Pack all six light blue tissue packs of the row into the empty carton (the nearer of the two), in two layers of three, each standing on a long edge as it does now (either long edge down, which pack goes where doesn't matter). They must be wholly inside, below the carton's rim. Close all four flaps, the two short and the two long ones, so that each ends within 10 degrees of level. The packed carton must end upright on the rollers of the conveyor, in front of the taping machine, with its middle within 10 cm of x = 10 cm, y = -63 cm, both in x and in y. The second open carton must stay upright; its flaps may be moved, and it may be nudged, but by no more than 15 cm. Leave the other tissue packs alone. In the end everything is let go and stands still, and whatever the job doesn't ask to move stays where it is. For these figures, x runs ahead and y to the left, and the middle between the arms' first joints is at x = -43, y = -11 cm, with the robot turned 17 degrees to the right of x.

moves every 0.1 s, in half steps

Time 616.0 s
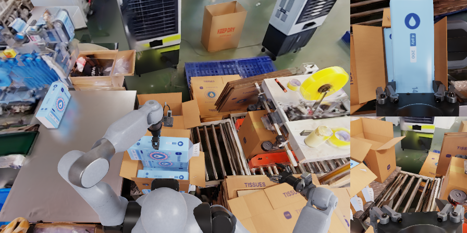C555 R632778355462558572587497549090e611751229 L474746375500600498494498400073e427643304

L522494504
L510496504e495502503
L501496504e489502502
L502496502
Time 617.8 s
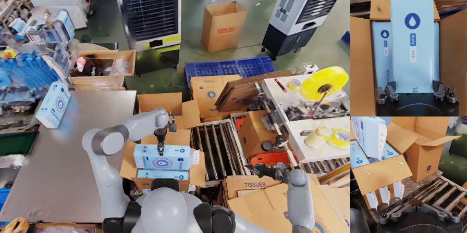C555 R601798364431558544553498585000e624737249 L477783380499598482495482402073e430658334

R422564516496464501500 L500548510498500502490
R424562518496464499500 L502536514502500500490e489526529
R424560520498464500500 L501530508508500499490e477516515
R426562516498464502500 L503530494512500498490
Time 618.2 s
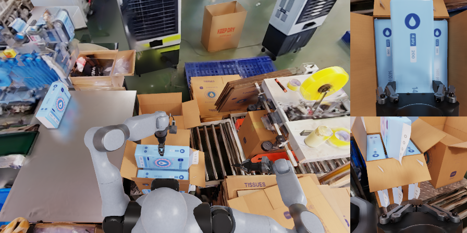C555 R585810368422557524528498596000e629729270 L477790382499599486495486401073e429661338

R431562513496466499500 L501532480514502500490
R435560514494468499500 L499532471516500501490
R452544510496476499500 L497534471514500498490
R473532506498484498500 L497538471512502500490
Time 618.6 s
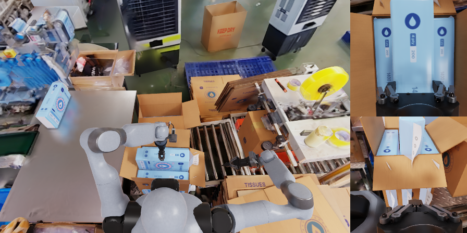C555 R572819371418557507508499600000e629723294 L477797379500600498495498400073e426661337

R492516501 L497550479506502501490e513506510
R498506500 L499562484e522518524
L496570489
L496572489
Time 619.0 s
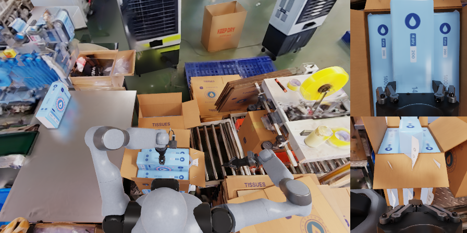C555 R572820371419558505506500600000e628723296 L477808377500600500495500400072e428665342

L498576489
L497580491
L497570491
L499556492
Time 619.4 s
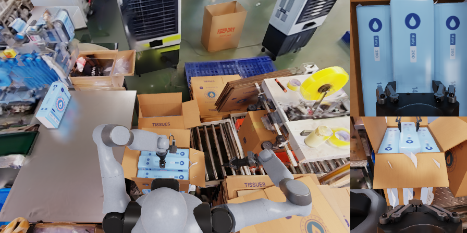C555 R572820371419558505506500600000e628723296 L477821377499600500494500400072e430673349

L501542494
L501534494e495530519
L499520494e492520513
L501508494
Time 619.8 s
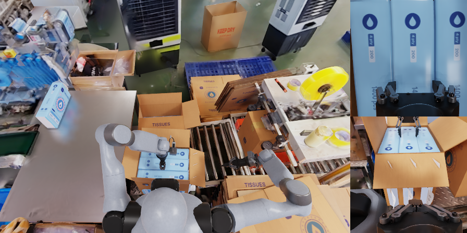C555 R572820371418558505506500600000e628723296 L476827376499600500495500400072e430678353

hold
hold
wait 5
R492512501 L500500498500500500514
R484524501 L500498498500500500510
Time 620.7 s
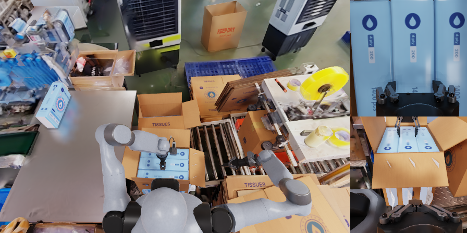C555 R572821372418558506507499600000e628723297 L477828376499600500494500400073e430678353

R466550499 L498484500500500500508
R451572500 L498470500
R438584494 L484448501500500500509
R434586495 L471434501500500500509
